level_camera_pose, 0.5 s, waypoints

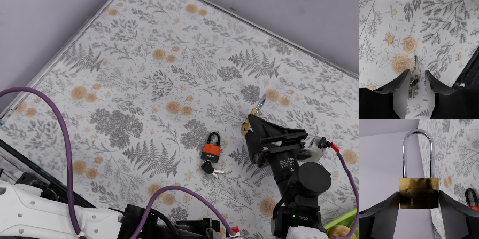R 169 636 218, -17 22 96, 3 98 -22, 57. L 52 706 -30, 67 74 -3, -3 -1 -100, 24. Camera 762, 0 94 34, 100 0 0
R542659304483522596503598478057 L513676242567574497497499400024

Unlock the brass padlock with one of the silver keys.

R538648306479508597500600492016 L512678243566575499498500400024
